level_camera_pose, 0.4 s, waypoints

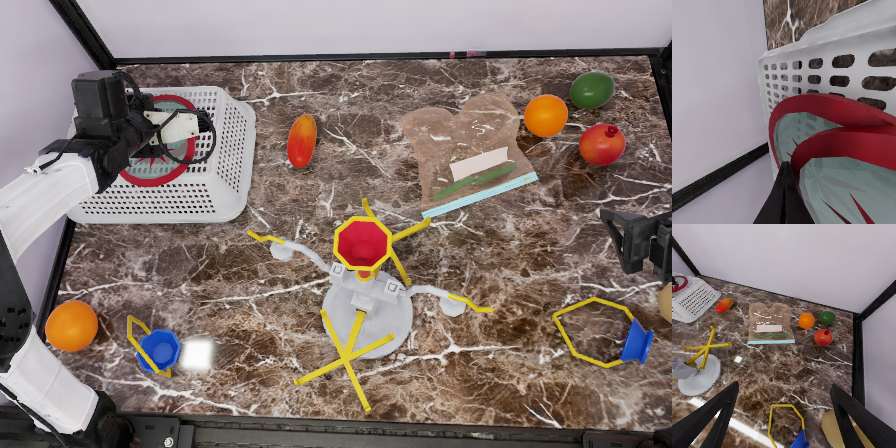R 316 557 261, -24 58 78, 96 0 29, 94. L -365 720 544, 1 63 77, -2 77 -63, 0. Camera 850, -7 91 41, 100 7 0
R579639315476558578596500529094 L409680386501563577498577437000

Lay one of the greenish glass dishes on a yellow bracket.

R579639315476558578596500529095 L409684383500568573498573432000
